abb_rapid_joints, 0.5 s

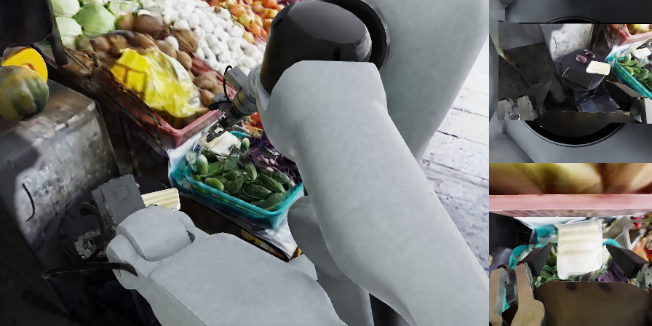R joints -8 45 -67 101 101 -5 54, 496 -151 -38, 57 3 -82, 3 -100 -1, 98. L joints 139 -49 -71 -136 -44 16 8, 294 340 138, 76 -21 -61, -27 -96 -2, 98. Camera -181 541 687, 48 -58 -66, -77 -63 0
T_ROB_R: MoveAbsJ [-8.2,44.7,-67.0,101.3,101.2,-4.5,53.8], vmax, fine, tool0;
T_ROB_R: g_MoveTo 98.1;
T_ROB_L: MoveAbsJ [138.9,-49.3,-71.1,-136.0,-44.0,15.7,8.4], vmax, fine, tool0;
T_ROB_L: g_MoveTo 98.1;

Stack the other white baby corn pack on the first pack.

T_ROB_R: MoveAbsJ [-10.9,47.7,-65.8,94.3,99.4,-5.0,50.4], vmax, fine, tool0;
T_ROB_R: g_MoveTo 96.0;
T_ROB_L: g_MoveTo 98.4;
